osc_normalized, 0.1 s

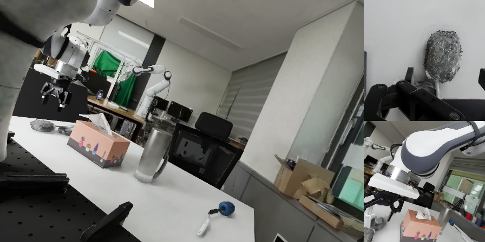R 411 462 116, -2 -3 -100, -22 98 -2, 84. Camera -148 -456 341, 90 43 -4, 41 -82 40

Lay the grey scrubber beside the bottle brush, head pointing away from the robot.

[-0.002, 0.000, 0.002, 0.005, -0.001, 0.003, -0.99]
